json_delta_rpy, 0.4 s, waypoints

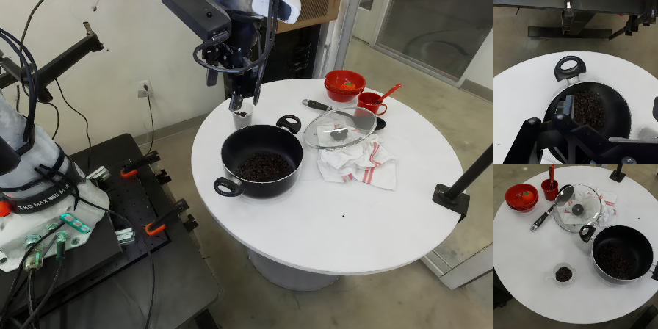R 356 -90 358, -22 16 -96, -1 99 17, 81. Camera 158 -479 634, 36 57 -74, 82 -57 -4

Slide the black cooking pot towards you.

{"arm": {"position": {"x": 43.7, "y": -47.1, "z": -98.8}, "rotation": {"roll": -6.3, "pitch": -6.1, "yaw": -10.9}, "grip": 0.85}}
